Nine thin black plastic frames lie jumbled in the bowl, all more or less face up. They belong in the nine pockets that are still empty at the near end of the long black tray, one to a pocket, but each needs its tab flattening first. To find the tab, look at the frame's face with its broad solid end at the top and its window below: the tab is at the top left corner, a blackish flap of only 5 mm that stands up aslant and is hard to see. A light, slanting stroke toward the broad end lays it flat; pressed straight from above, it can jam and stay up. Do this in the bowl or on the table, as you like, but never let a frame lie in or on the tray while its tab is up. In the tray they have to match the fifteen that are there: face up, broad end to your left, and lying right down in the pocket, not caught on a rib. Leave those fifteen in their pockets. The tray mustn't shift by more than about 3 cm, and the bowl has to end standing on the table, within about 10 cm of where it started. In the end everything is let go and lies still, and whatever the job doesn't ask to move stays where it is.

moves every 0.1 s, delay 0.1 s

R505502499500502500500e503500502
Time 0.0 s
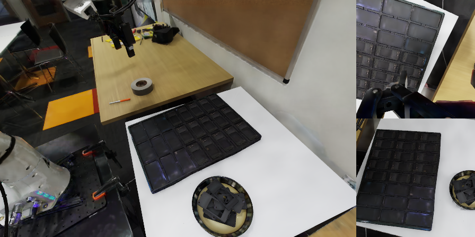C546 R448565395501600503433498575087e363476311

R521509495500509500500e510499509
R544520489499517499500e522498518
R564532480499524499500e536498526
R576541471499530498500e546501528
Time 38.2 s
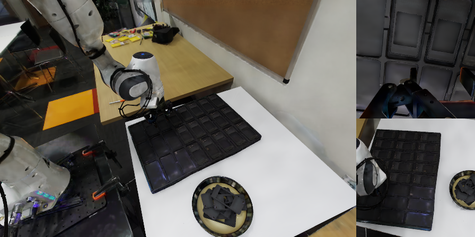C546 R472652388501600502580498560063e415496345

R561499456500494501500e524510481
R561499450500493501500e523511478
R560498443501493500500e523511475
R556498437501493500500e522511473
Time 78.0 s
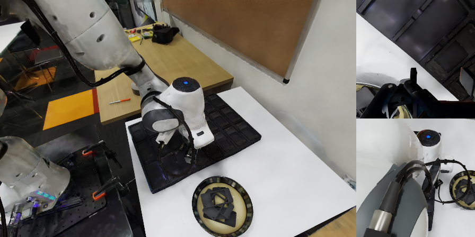C546 R504651342505600502533496594063e427500326

R518500466500485498500e507505485
R516500467500486498500e506505485
R514501468500486498500e506505486
R513501468500487499500e506505486
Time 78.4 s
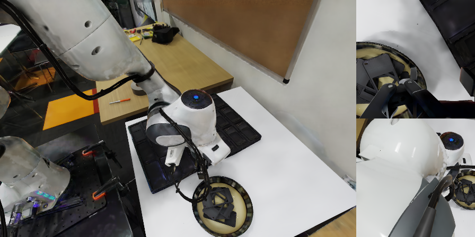C546 R512650326507600503509496599063e429501319

R512501470500488499500e505505487
R510501472500489499500e504504488
R509501475500490498500e503504489
R507501479500491499500e503503490
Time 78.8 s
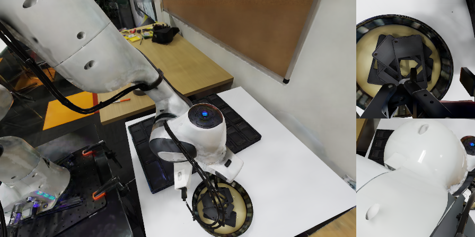C546 R516650313508600503493497600063e431502314

R507500482500492499500e502503492
R505501486500494499500e502503493
R504501490500496499500e502502495
R502502495e502502497
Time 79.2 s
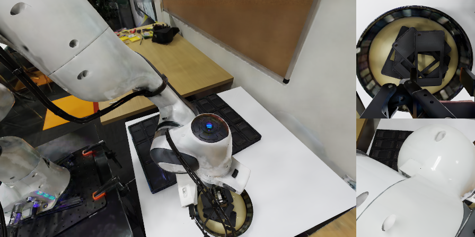C546 R517650307509600503484498599063e431503311

R502501499e501502499
R502502501
R502501501
R502501501
R501501501
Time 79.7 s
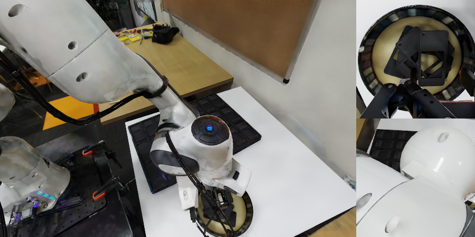C546 R518650306510599503483498599063e431503311

hold
hold
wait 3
R500513500499500500500
R500525501498500501500
